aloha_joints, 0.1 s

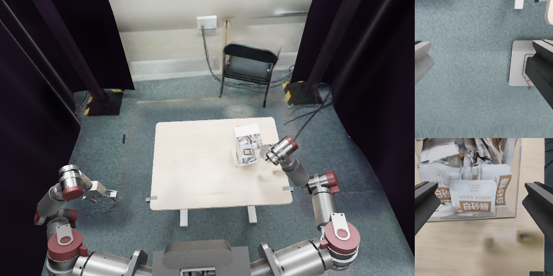R joints 162 -65 -115 -92 31 118 31, 545 -285 258, 59 -2 -81, 10 -99 10, 72. L joints 36 47 -66 -115 -79 129 -69, 318 466 219, 1 -2 -100, 2 -100 2, 82. Camera -84 -30 1398, 53 0 -85, -4 -100 -2
[0.635, 0.820, -1.143, -2.001, -1.376, 2.247, -1.203, 0.99, 2.833, -1.136, -2.013, -1.601, 0.543, 2.058, 0.534, 0.88]

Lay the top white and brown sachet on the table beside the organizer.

[0.635, 0.820, -1.143, -2.001, -1.376, 2.247, -1.203, 0.99, 2.820, -1.149, -1.989, -1.597, 0.528, 2.065, 0.522, 0.87]
